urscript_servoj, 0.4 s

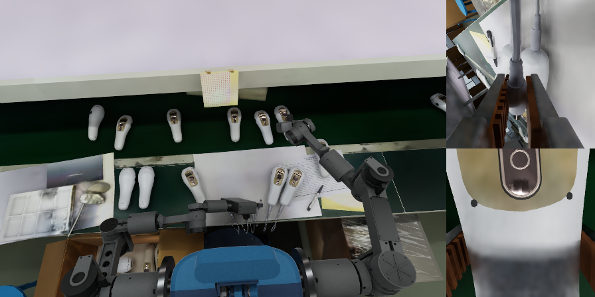R joints -10 80 -36 -109 -52 -151, 675 -320 51, 53 3 -85, 6 -100 0, 52. L joints 31 83 -94 -53 29 109, 281 -130 75, 10 -85 -51, 39 51 -77, 9. Camera 22 14 1124, 46 -1 -89, -6 -100 -2
servoj([-0.1680, 1.3881, -0.6341, -1.9043, -0.9137, -2.6396]) # right
rq_move(62) # right
servoj([0.5347, 1.4404, -1.6363, -0.9283, 0.5074, 1.9026]) # left
rq_move(221) # left

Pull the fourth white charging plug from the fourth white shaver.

servoj([-0.1723, 1.3845, -0.6392, -1.9096, -0.9085, -2.6369]) # right
rq_move(214) # right
servoj([0.5261, 1.4687, -1.6290, -0.8940, 0.5646, 1.8618]) # left
rq_move(255) # left
